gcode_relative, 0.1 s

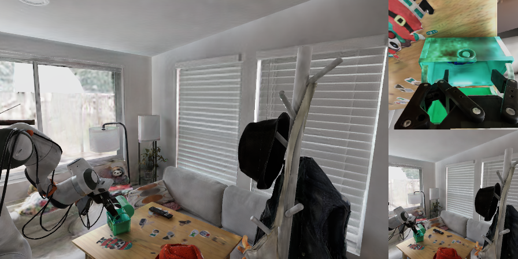R 455 281 66, 50 -9 -86, 20 98 2, 76. Camera -58 -730 650, 72 68 -14, 69 -72 3

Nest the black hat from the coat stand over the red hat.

G91 G1 X-3.2 Y1.0 Z5.6 A0.0 B0.0 C0.0 S75.9
